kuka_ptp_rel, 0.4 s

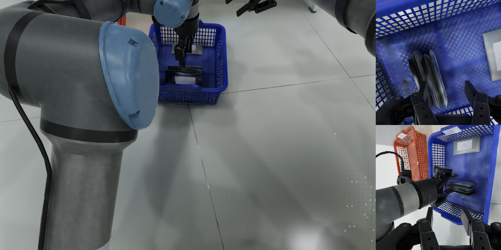R joints -82 -121 -71 -67 134 15, 723 -148 279, 4 71 -71, -4 -71 -71, 44. L joints -104 -135 -63 -69 91 -86, 735 -15 89, 7 0 -100, 94 -32 7, 60. Camera 0 -3 703, 60 -2 -80, -1 -100 2

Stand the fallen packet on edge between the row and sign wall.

R: GRIP(43.9)
L: PTP_REL {A1 0.07, A2 -2.40, A3 3.13, A4 4.21, A5 1.00, A6 21.15}
L: GRIP(59.9)
